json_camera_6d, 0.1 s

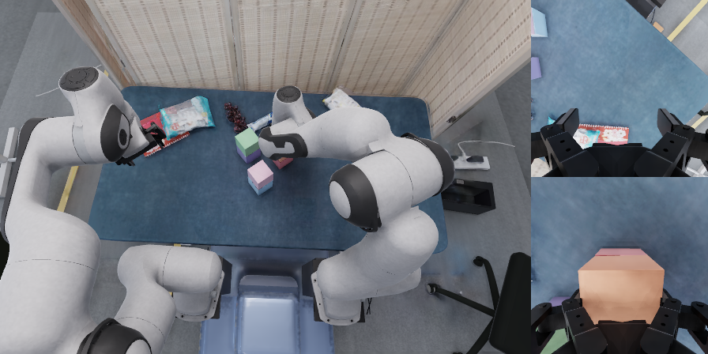R 64 -119 1125, 0 36 93, 59 75 -29, 65. L -342 -66 834, -1 35 94, -81 55 -21, 85. Camera 1123, 0 -36 -93
{"right": {"position": [0.064, -0.119, 1.125], "rotation": [0.806, -0.553, 0.213, 0.593, 0.753, -0.286], "gripper": 0.065}, "left": {"position": [-0.342, -0.066, 0.834], "rotation": [0.588, 0.758, -0.280, -0.809, 0.549, -0.212], "gripper": 0.085}}

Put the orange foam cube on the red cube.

{"right": {"position": [0.065, -0.118, 1.125], "rotation": [0.805, -0.553, 0.213, 0.593, 0.754, -0.284], "gripper": 0.085}, "left": {"position": [-0.342, -0.066, 0.835], "rotation": [0.588, 0.759, -0.281, -0.809, 0.548, -0.213], "gripper": 0.085}}
